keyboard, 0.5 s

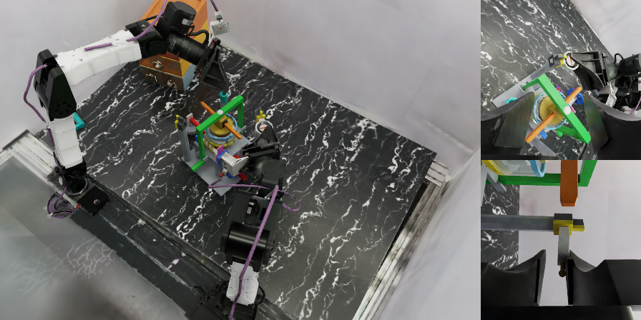R 77 918 655, -25 2 97, -1 -100 2, 26. L -33 814 747, 89 41 -20, 5 -52 -85, 68. Camera 1105, 1 85 53, 100 -1 0

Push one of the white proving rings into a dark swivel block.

R> d3 s14 x1
